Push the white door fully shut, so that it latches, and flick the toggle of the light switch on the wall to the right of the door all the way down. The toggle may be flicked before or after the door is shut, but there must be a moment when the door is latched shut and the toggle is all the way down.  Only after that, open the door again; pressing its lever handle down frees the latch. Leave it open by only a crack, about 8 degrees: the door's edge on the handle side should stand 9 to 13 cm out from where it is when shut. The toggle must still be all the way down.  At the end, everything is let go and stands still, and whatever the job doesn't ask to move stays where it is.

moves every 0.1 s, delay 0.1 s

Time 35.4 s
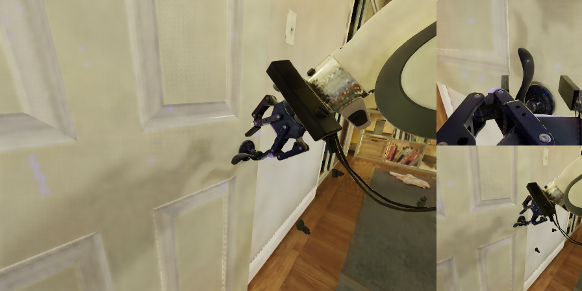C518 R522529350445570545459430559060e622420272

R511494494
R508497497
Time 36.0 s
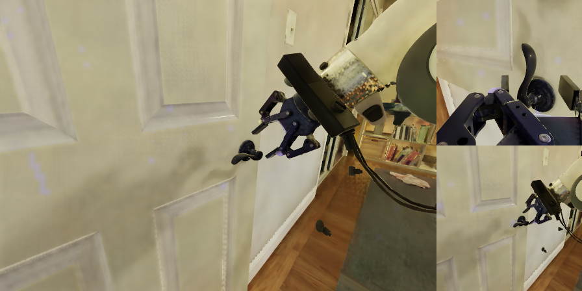C518 R524528348445570545458430558060e624418270

R501498500
hold
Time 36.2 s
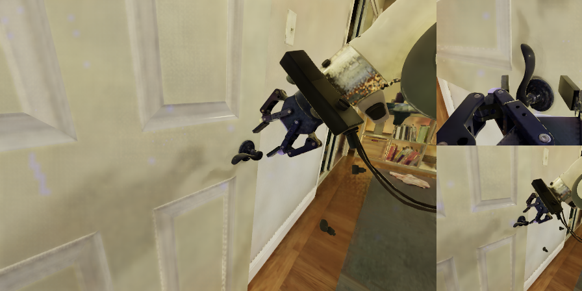C518 R525527348445570545458430558060e625418270

hold
hold
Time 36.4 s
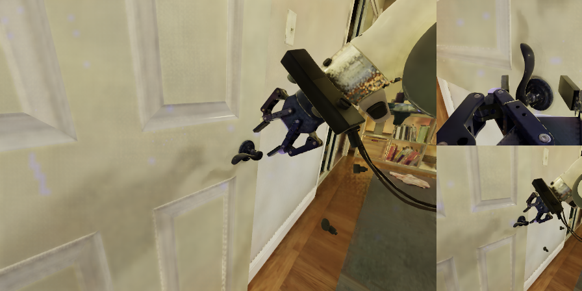C518 R525527348445570545458430558060e625418270

hold
hold
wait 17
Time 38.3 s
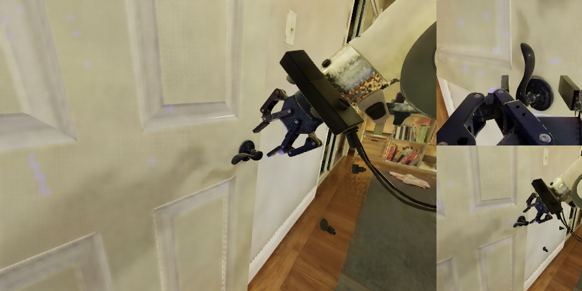C518 R525527348445570545458430558060e625418270

hold
hold
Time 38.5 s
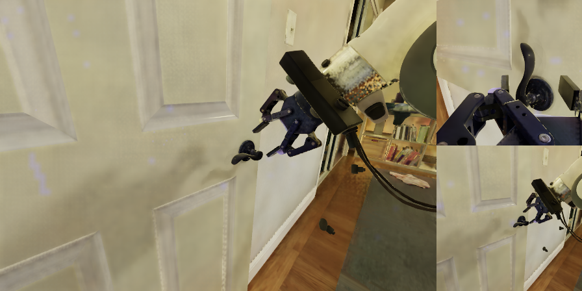C518 R525527349445570545458430558060e625418270

hold
hold
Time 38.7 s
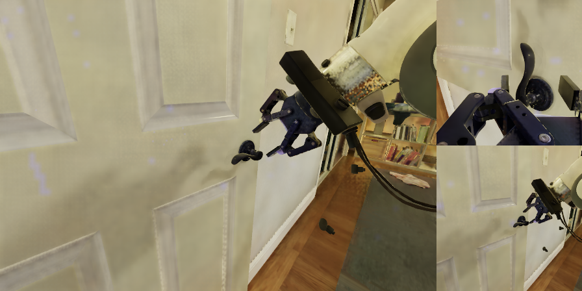C518 R525527349445570545458430558060e625418270

done
